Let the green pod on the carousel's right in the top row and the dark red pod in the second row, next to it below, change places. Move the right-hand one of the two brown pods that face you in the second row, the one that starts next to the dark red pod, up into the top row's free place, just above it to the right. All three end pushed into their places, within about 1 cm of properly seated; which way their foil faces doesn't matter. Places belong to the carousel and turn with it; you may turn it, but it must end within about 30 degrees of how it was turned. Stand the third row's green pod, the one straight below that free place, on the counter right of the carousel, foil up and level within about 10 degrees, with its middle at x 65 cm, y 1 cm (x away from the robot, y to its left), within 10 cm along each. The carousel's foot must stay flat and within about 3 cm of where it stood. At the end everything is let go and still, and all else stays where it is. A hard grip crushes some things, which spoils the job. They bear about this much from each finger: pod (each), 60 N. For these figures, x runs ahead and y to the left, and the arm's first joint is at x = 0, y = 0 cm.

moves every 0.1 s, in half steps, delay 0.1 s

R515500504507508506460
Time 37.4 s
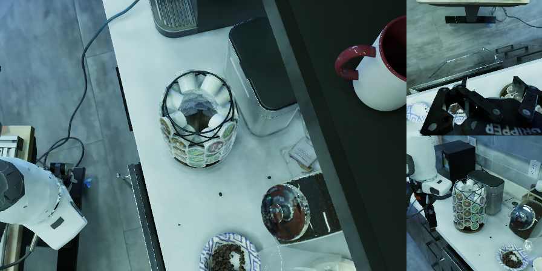C574 R430721274497600504503496600089e313639271

R531502510513516509460
R554500517521528517460
R573498520528536523460
R584498521530540528460
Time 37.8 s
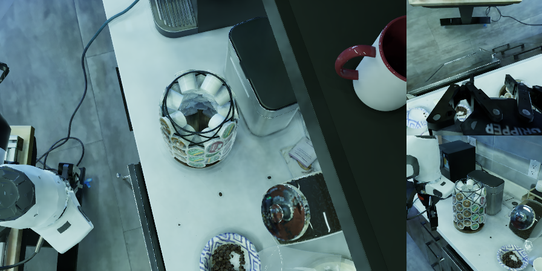C574 R434722276494599512512489599055e320637270

R586498520532542532460
R586496520533542533460
R587494522533542533469
R585492523533542533479
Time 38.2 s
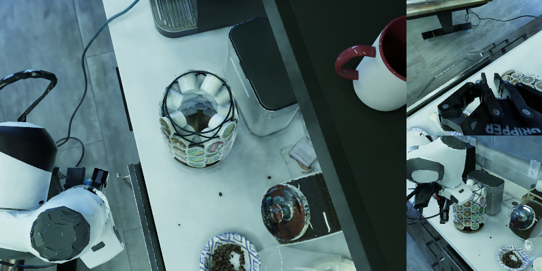C574 R446723280486594530534476591013e337635269

R582490522532542532490
R581490523532540532500
R578488522532540532500
R576488523534540531500
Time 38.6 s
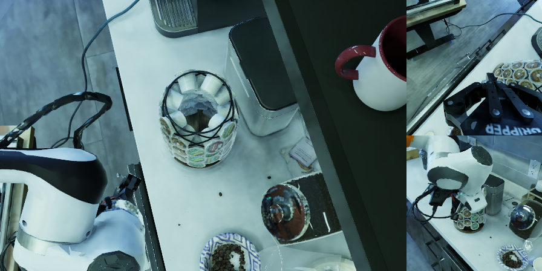C574 R457724283482586548555468577002e353635268

R576488523534540531497
R573490522534540531497
R571490521532540532498
R569488521532540532500
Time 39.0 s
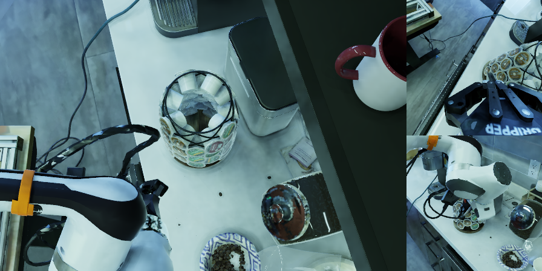C574 R467724287484575565573465559000e365638266

R565488521534540531500
R563486522534540531500
R557488520534538531500
R556486521534538531500
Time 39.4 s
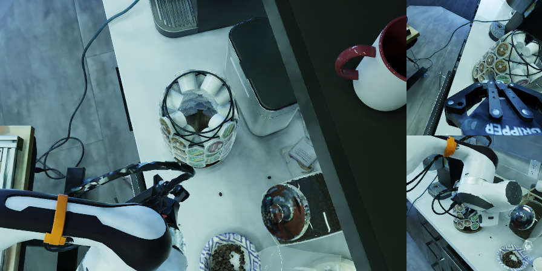C574 R476724291490561578587467537000e373641265

R551486521534538531500
R548486520534538531500
R545488521534538531500
R539490522536540530500
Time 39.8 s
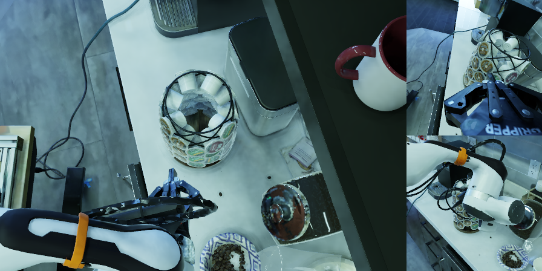C574 R483724294499547588596475514000e378643264

R533492520534540531500
R521494512526530523500
R518494511522528521500
R518494511520528520500
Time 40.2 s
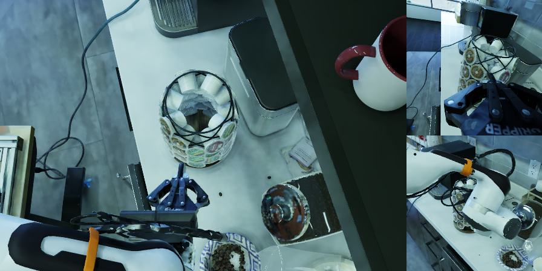C574 R487724297508534594599485497000e380644263

R518494511520530520500
R516496515517526519500
R510494517516524517500
R509492520516522517500
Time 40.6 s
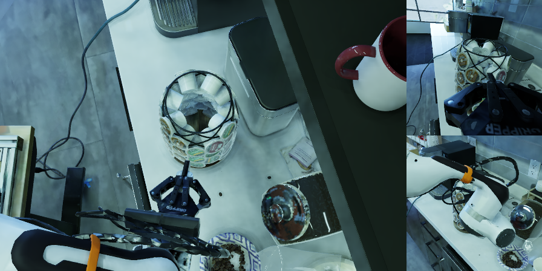C574 R490725299517527595599493484000e380645263

R506490517513518514500
R502488510507514510500
R500486504503510507500
R499484503502508505500
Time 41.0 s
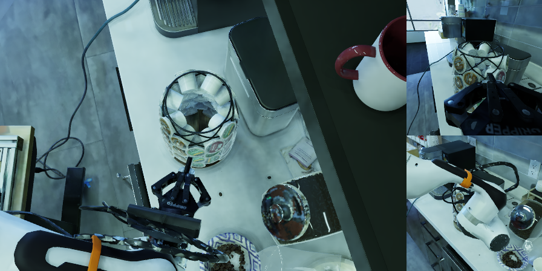C574 R491726301521523595598498479000e380644263

R499484503502506505500
R499484503502506505500
R497486503502506504500
R497490503
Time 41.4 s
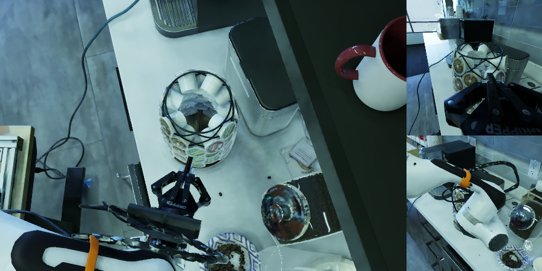C574 R491724301522523595597500477000e379644264

R496496502
hold
hold
R502504499
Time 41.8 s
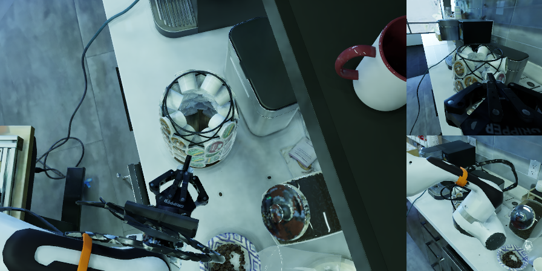C574 R490724301524523594597501476000e377643264

R504502498
R504502500
R504502500
R507506510
R509510520
R511516534
R514522544
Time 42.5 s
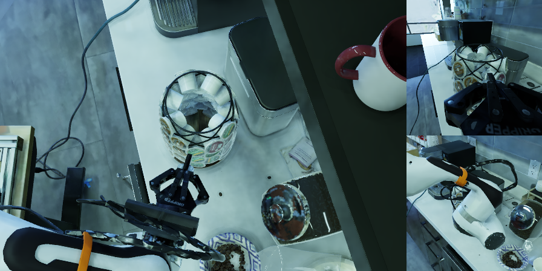C574 R491724303524523594597501475000e377643265

R513526549
R514528551
R508526551499502498500
R503524549499506498500
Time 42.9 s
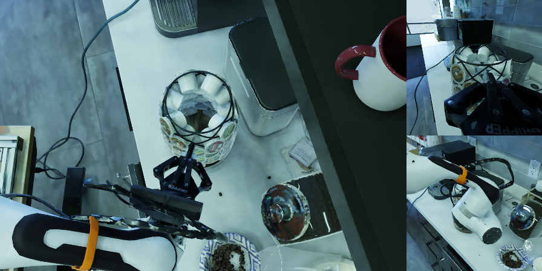C574 R492726311524523594597502475000e378643266

R486518542498516496500
R468512532498524496500
R464504517498518495500
R455496512498520495500
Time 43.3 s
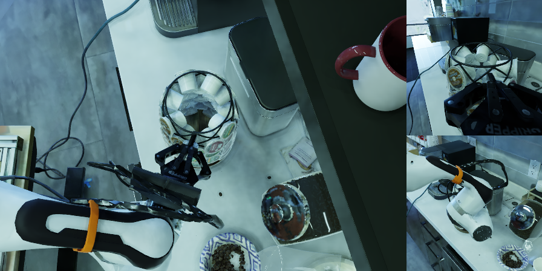C574 R492730317532523592594504466000e375642268

R457490506497520493500
R458490510497520493500
R465490509497512493500
R467490510497510493500
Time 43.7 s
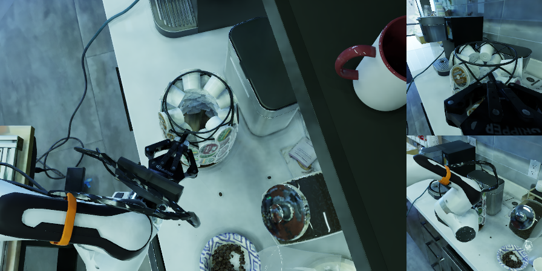C574 R488730318542523588590504456000e368639270

R474490510499510492500
R476492511497512493500
R478496510498510495500
R479494512497508493500
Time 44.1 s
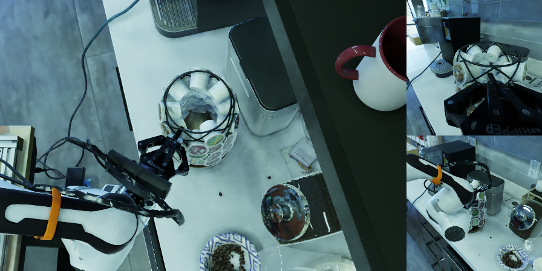C574 R485729319547523585587504451000e363637270

R479494512497508493500
R484494509497506493500
R487494506497504493500
R491492504497500493500
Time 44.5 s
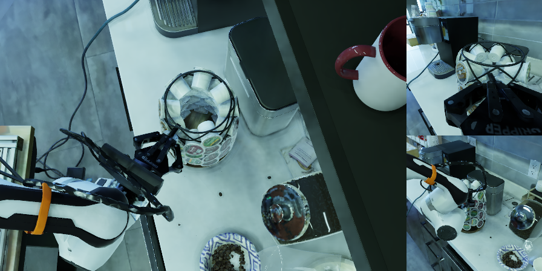C574 R483730321550523583585504447000e360637271

R495492502497500493500
R496492502497500493500
R496494502497500493500
R496494502498498495500
